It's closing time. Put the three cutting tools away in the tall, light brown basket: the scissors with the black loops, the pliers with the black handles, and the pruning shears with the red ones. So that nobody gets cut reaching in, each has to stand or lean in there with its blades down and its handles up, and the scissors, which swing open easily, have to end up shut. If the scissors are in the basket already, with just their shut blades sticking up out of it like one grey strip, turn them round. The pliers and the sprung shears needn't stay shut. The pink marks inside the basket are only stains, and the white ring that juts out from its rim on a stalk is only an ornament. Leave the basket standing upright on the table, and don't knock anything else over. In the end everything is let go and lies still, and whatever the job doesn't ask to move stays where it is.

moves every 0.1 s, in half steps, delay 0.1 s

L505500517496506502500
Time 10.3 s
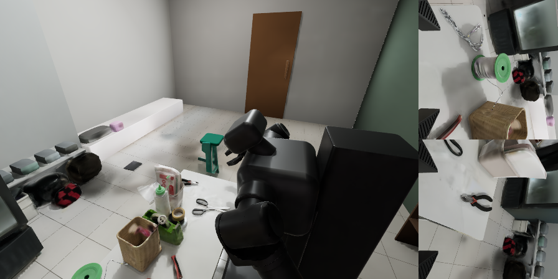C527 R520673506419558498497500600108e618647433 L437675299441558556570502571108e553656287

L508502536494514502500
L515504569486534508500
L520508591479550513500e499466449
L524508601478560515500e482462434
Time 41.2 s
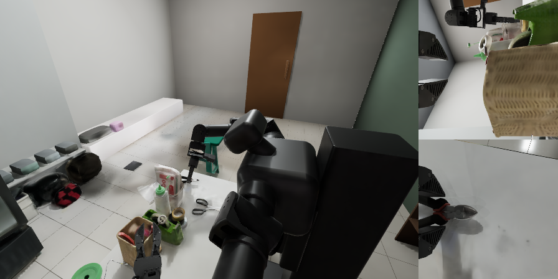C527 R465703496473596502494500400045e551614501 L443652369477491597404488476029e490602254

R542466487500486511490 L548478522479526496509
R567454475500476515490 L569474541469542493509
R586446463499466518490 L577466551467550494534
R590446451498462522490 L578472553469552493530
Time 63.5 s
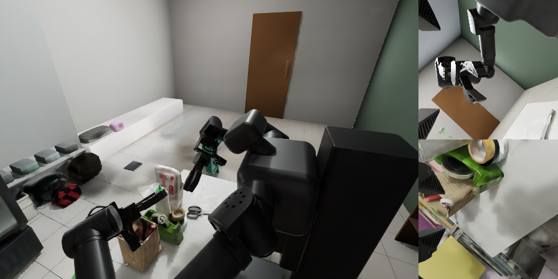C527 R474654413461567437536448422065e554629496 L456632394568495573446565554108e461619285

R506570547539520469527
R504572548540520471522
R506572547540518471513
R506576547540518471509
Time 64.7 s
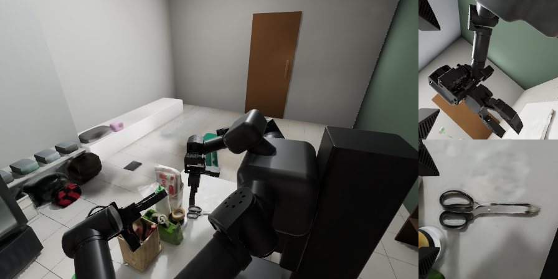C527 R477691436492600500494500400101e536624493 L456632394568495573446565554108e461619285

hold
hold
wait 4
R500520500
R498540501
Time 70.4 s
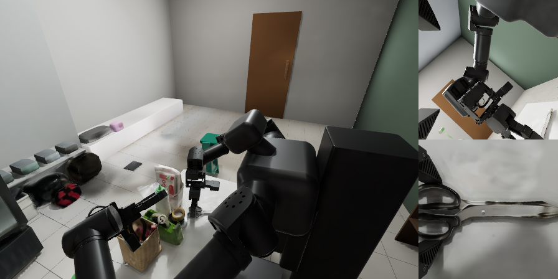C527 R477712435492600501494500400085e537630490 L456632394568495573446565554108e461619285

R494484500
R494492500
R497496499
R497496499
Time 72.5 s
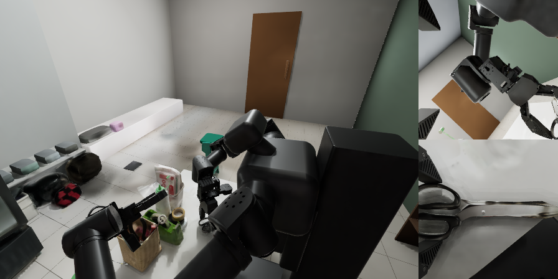C527 R495710409491600497555502416085e526634479 L456632394568495573446565554108e461619285

R496498431502452499490
R492502449502468499490
R493506466500482500490e463486468
R497514488500492500490e482488488
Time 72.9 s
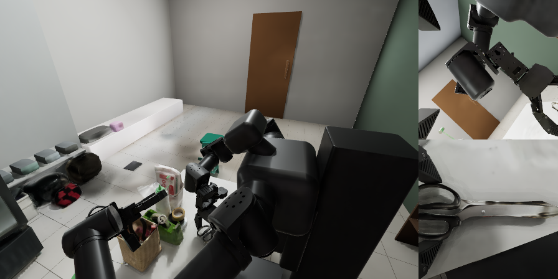C527 R494711398492600495573502431085e516633470 L456632394568495573446565554108e461619285

R497514497
R502512499
R505510496
R505506496
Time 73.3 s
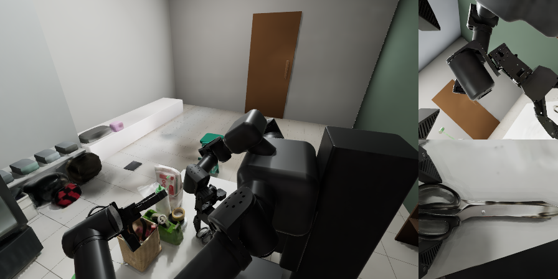C527 R493713398491600496574503432085e514632469 L456632394568495573446565554108e461619285

R505504496e496494500
R505502496e494492500
hold
hold
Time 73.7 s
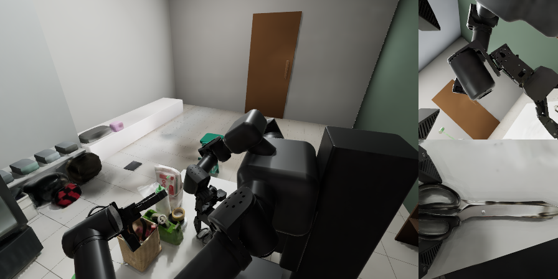C527 R494713398492600495574503432085e514632469 L456632394568495573446565554108e461619285

hold
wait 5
R500500500500500500522
R500500500500500500522
R500500500500500500519
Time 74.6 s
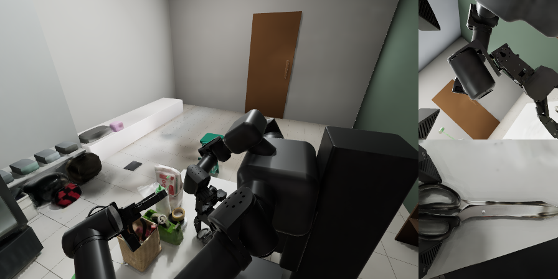C527 R494713398492600495574503433096e514632469 L456632394568495573446565554108e461619285

R500500500500500500510
hold
hold
hold
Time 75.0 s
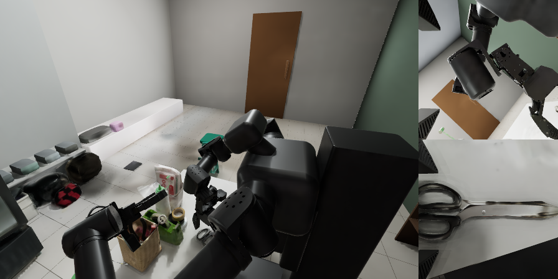C527 R494713398492600495574503433106e514631469 L456632394568495573446565554108e462619284

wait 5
R500490500 L504504505498494496500
R500482500 L508508510497488493500
R499452507498502505500 L512508514491474482500
R500430515494506507500 L513506523486460471500
R499430541482516518500 L517512521481456464500
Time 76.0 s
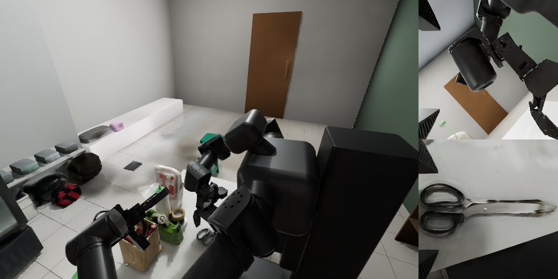C527 R495705398491599493573502432106e519629475 L456633398552492585446574540108e466619278

R500442565472526531500 L522518521480458461500
R515454580467530531500 L525522520476458456500
R520458582468528528500 L529526518474460452500
R520462587474524526500 L536534514473462449500
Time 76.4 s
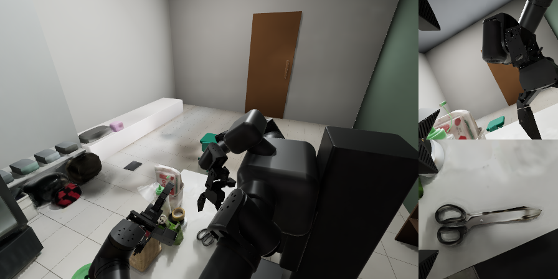C527 R494694411466591475559500419106e545623494 L459636403520496598464593511108e475616267

R523468588479522522500 L538538513469464446500
R526470595483518518500 L543544511467470444500
R531470604486516514500 L547544509465472445500
R537470617494512507500 L547550505460476445500
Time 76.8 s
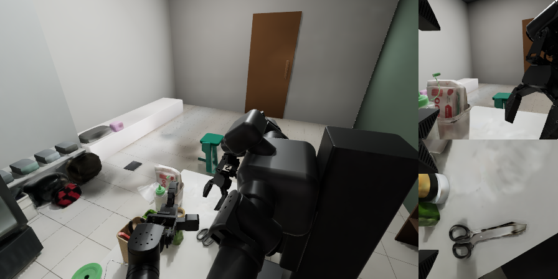C527 R497686428449579466549495413106e579601503 L464645406496518598504598483108e480613262

R542472625498508501500 L552552500460480445500
R537468634507500495500 L548554500458482450495
R538470642515496490500e535372453 L551556499457484453495e489556526
R527464642526488483500e508398462 L550552497457486457495e484574541
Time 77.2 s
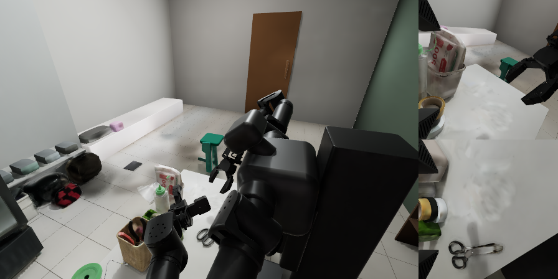C527 R504679451451580467550494413106e594574498 L473658405495550586543579457105e479618265

R537470638533480474500 L550552495457488457500
R528466627535476470500 L548554496456490462500
R527466621537474468500 L545558493456490466500
R521470599535472470500 L550564490452492468500
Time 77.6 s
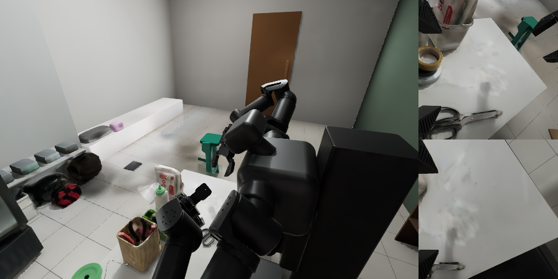C527 R513673477475595481563501423106e592561494 L482671402506576565566545441102e472631279

R519476583532474472500e444462499 L550570486449492471500
R514486555520482481500e455462495 L548576485449494475500
R513492542514490488500 L546580481449496480500
R510496520506496493500 L529564486462496487500
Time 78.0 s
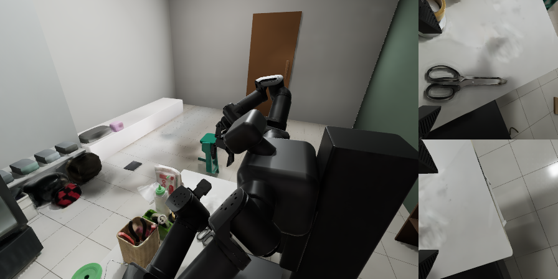C527 R516670489491599494574503432106e585556494 L493686398520592534575508434102e464638298

R503498507 L517548493478498494500e496514543
L507526495490498497500e504512516
L507512497
hold
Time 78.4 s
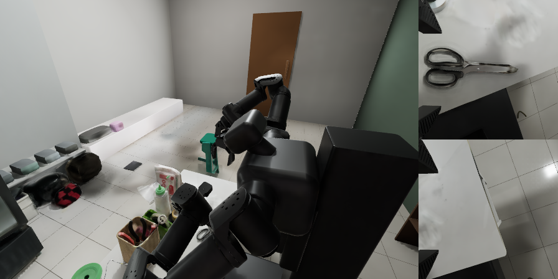C527 R516669490492600495574503433106e584555494 L494692398522594526576500435102e463640307

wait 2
L503522503
L506542504
L509570507
L508590510
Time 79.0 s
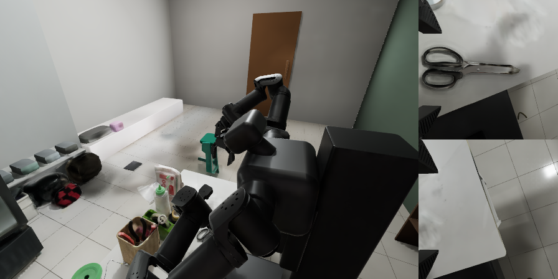C527 R516669490492600495574503433106e584555494 L495699399521594527576501435102e465643306

L509582505
L507564501
L503542501
L502530499
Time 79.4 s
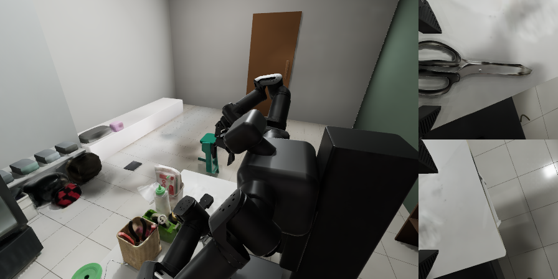C527 R516669490492600495574503433106e584555494 L496712400522594526576500435102e469647305

L500514500
L500504500
hold
hold
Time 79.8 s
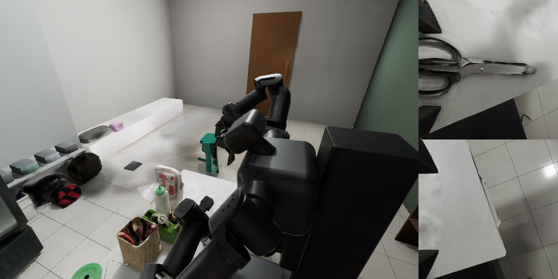C527 R516669490492600495574503433106e584555494 L496714400522594526576500435102e470648305

L498504501
L498508501
L500510500
L500510500
L500506500
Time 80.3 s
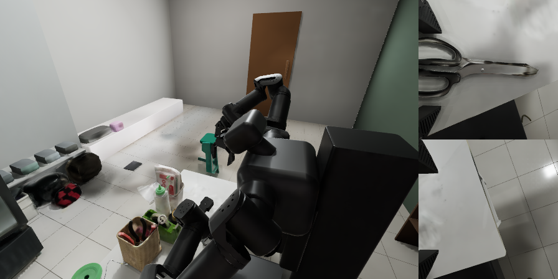C527 R516669490492600495574503433106e584555494 L496715401522594526576500435102e470648305

L499508498
L500500500
hold
hold
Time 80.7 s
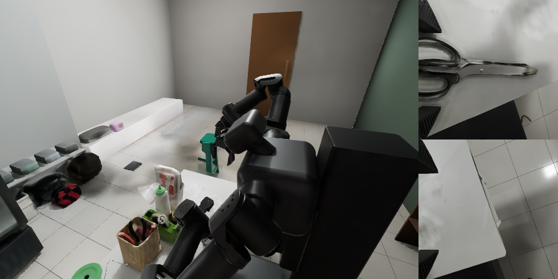C527 R516669490492600495574503433106e584555494 L496715401522594526576500435103e470648305

hold
hold
L500498500500500500493
L500494500500502500493
L500490500500502500486
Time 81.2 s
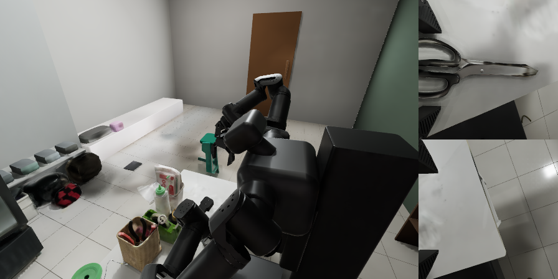C527 R516669490492600495574503433106e584555494 L496715401522594526576500435100e470648305

L502490499500500500489
L504492498502500499488
L504494498502500499492
L502498499500500500465
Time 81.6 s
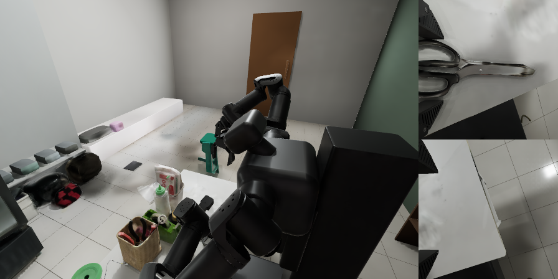C527 R516669490492600495574503433106e584555494 L496713401522594526575501434086e470648305

L500500500500500500467
L498502501500500500470
L498502501500500500470
L497502499500500500470
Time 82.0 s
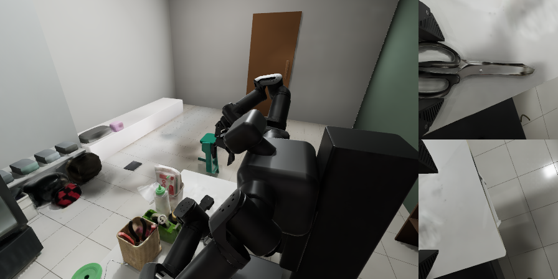C527 R516669490492600495574503433106e584555494 L496713401522594526575501434085e470647305

hold
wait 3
L497498499
L497494499
L497484499
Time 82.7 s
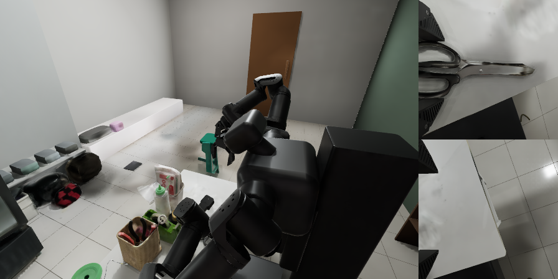C527 R516669490492600495574503433106e584555494 L496713401522594526575500434085e469647305

L500474500
L502472504
L500478504
L502486504
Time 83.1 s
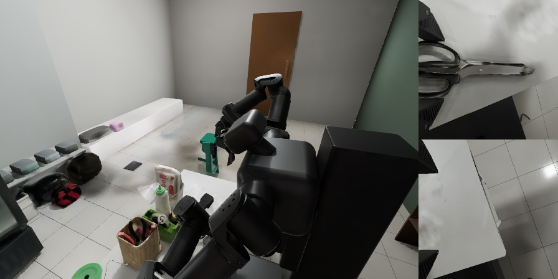C527 R516669490492600495574503433106e584555494 L496709400522594526576500435085e468646306

L502490504
L502494504
L502494504
L502494504
L502494504
L502496504
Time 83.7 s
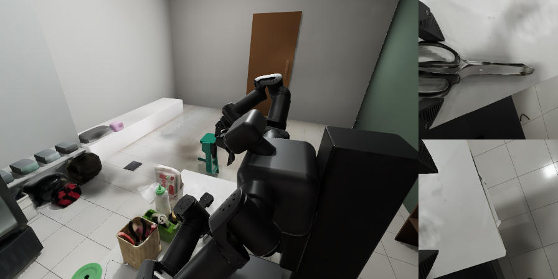C527 R516669490492600495574503433106e584555494 L496709400522594526576500435085e468646306

L501498502
L501498502
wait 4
L499490498
L497482497
L476450488509512511490
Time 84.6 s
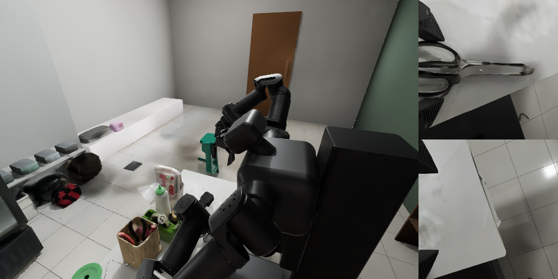C527 R516669490492600495574503433106e584555494 L496706401523594526575500434085e467644304

L459426478516524519490
L448412474522530528490
L446410472524530533490
L445412471525532535490
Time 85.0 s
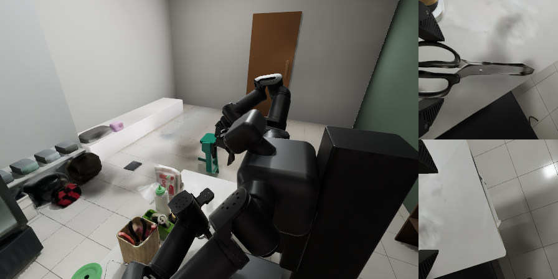C527 R516669490492600495574503433106e584555494 L487690396512592536559523422085e464633293

L446414472525532535490
L442418474525528540490e530436410
L444418473524526542490e541438414
L449422471521526541490
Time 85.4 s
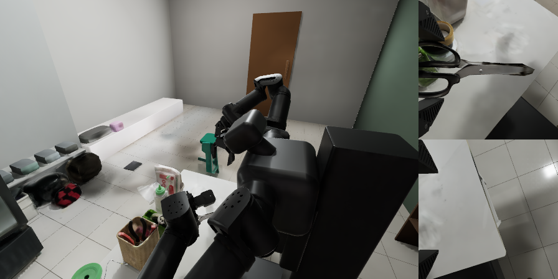C527 R516669490492600495574503433106e584555494 L477673391498586551531549418085e469618275

L446422472520526544490
L442424474519524546490
L444424473517524547490
L446426472516524550490
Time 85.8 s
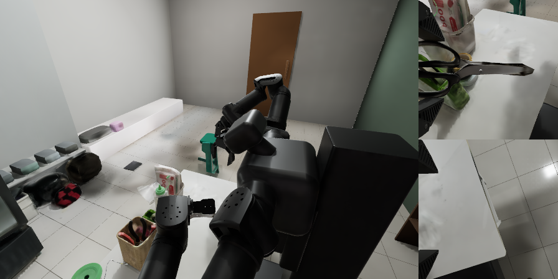C527 R516669490492600495574503433106e584555494 L467658386484575564497565424085e480604261

L441426472516522550490
L440428470512522551490
L439428471511522554490
L441428472510522552490
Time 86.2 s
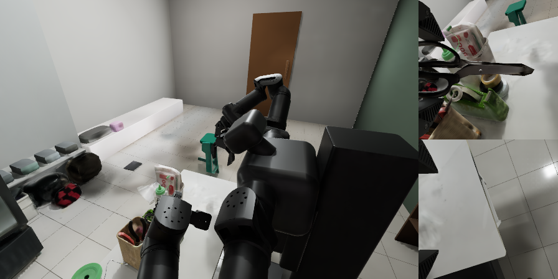C527 R516669490492600495574503433106e584555494 L457642381472558576459564435085e493593253

L443430471508522553490
L443432471505522554490e557458486
L443436471505522554490e550464490
L446442472502522553490
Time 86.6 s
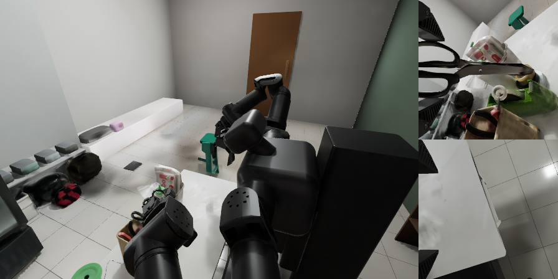C527 R516669490492600495574503433106e584555494 L447628377467542585426545450085e504586250

L447444472500522552490
L446446474499524550490
L444448473498524548490
L437466474496520543490
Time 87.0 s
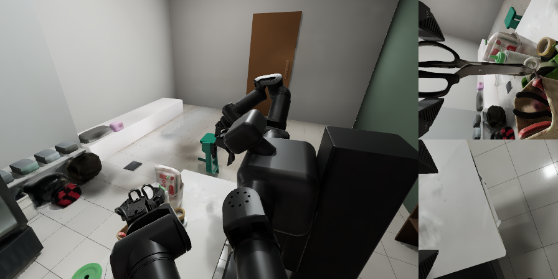C527 R516669490492600495574503433106e584555494 L438617373471530591407512466085e508585249

L436482474495518536490
L457508485499510518490
L477530492
L495526498
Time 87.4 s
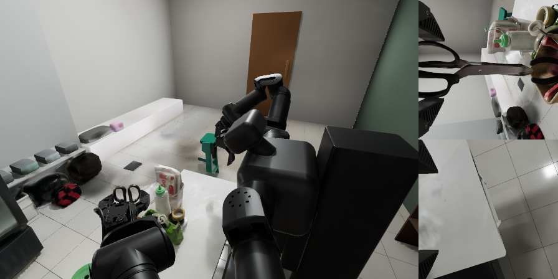C527 R516669490492600495574503433106e584555494 L429617370474528592404496474085e506586249

L497512497
L495502498
L495502498
L497502497e503490501
L496502495e503490501
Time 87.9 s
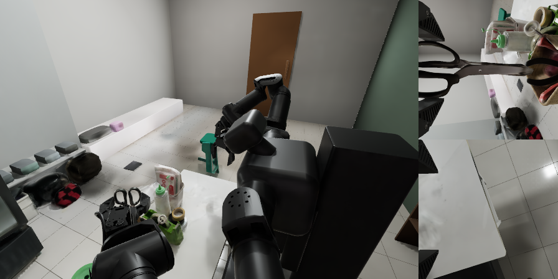C527 R516669490492600495574503433106e584555494 L429618370474528593404497474085e506586249

L496500495
hold
hold
hold
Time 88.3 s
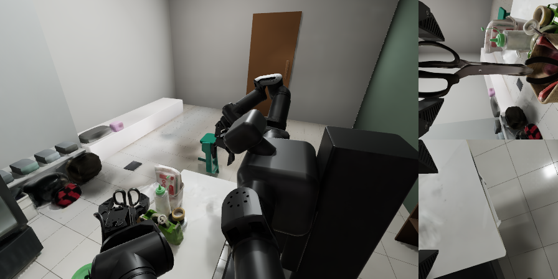C527 R516669490492600495574503433106e584555494 L429619369474528592404497473085e506585249

L500506500500494500490
L498510501499490498490
L505544507498492496490
L504572509499492498490
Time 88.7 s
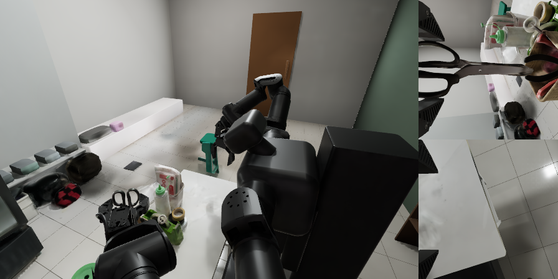C527 R516669490492600495574503433106e584555494 L427621369468528590405496468085e506586249

L507592512
L509594511
L506596509
L502596506
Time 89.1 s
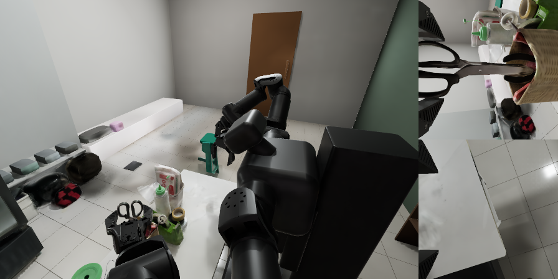C527 R516669490492600495574503433106e584555494 L428641371466528590406496466085e500590250

L502596506
L502596504
L502584504
L502570504
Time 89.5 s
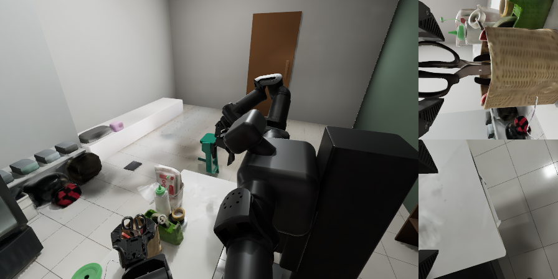C527 R516669490492600495574503433106e584555494 L428656372467528590406497466085e495595252

L501548502
L503536501
L501526502
L502524504
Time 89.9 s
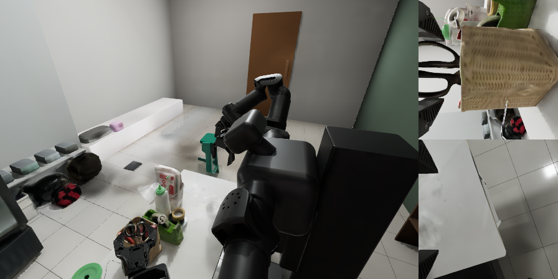C527 R516669490492600495574503433106e584555494 L427664373467528590406497466085e491599253

L501518502
L503512501
L503506501
hold
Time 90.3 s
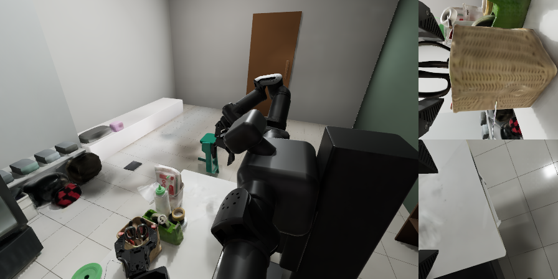C527 R516669490492600495574503433106e584555494 L428666373467528590406498466085e490600254

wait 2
L502500499
L501500497
L502502495
L501504493
L501504493
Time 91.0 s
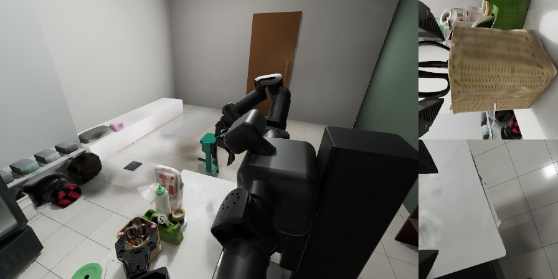C527 R516669490492600495574503433106e584555494 L428666372467528590406498466085e490600254

L500500496
hold
hold
hold
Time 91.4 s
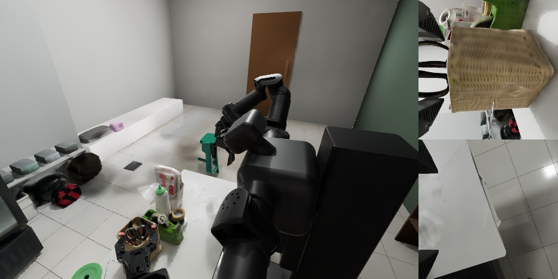C527 R516669490492600495574503433106e584555494 L428666372467528590406498466085e491600254

L500500500500500500514
L500500500500500500512
L500500500500500500510
L501500502500500500505
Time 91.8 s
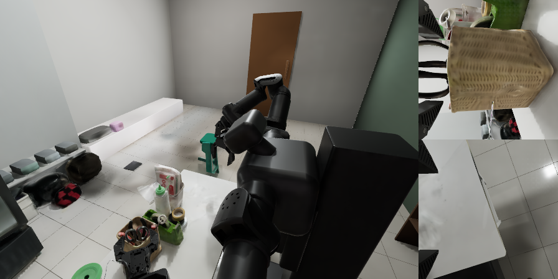C527 R516669490492600495574503433106e584555494 L428666372467528590406498466095e491600254

hold
hold
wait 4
L503494492
L506488483
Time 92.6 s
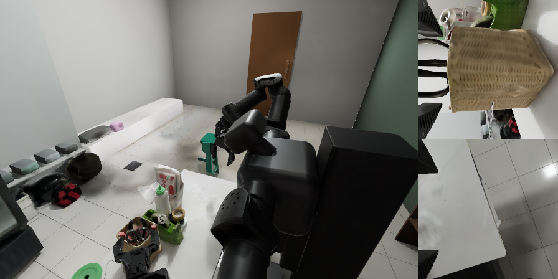C527 R516669490492600495574503433106e584555494 L428666372467528590406498466096e492598253

L513476462
L518468449
L523460430
L529454421
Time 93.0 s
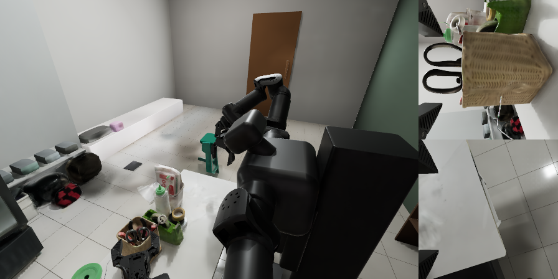C527 R516669490492600495574503433106e584555494 L432659362467528590406497467096e500590251

L528454420
L527456424
L521468444e545444505
L513480462e525460507
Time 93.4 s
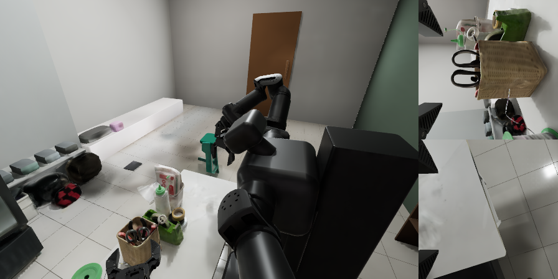C527 R516669490492600495574503433106e584555494 L436650348466528590406497466096e512579249

L509494485
L501498493
hold
hold
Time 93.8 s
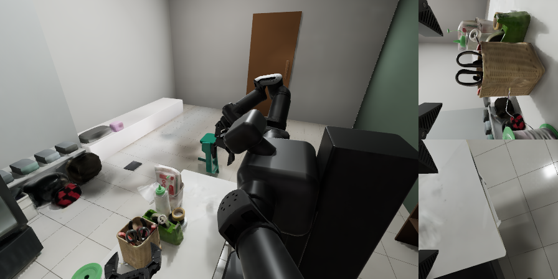C527 R516669490492600495574503433106e584555494 L437649346467528590406498466096e515575250

hold
hold
hold
hold
